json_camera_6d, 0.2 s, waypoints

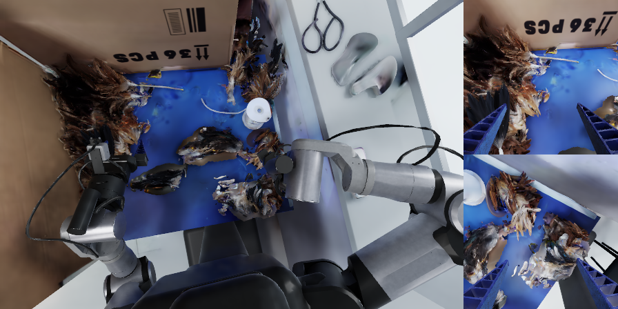R 133 62 733, -1 6 100, 60 80 -5, 100. L -339 -38 707, -7 -77 63, 100 -4 6, 103. Camera 919, 8 -9 -99
{"right": {"position": [0.133, 0.062, 0.733], "rotation": [0.797, -0.603, 0.042, 0.604, 0.796, -0.045], "gripper": 0.100}, "left": {"position": [-0.339, -0.038, 0.707], "rotation": [0.024, -0.632, -0.775, 0.998, -0.036, 0.060], "gripper": 0.103}}

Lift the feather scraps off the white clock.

{"right": {"position": [0.102, 0.078, 0.745], "rotation": [0.860, -0.510, 0.032, 0.511, 0.857, -0.063], "gripper": 0.100}, "left": {"position": [-0.340, -0.038, 0.707], "rotation": [0.022, -0.631, -0.775, 0.998, -0.038, 0.059], "gripper": 0.103}}
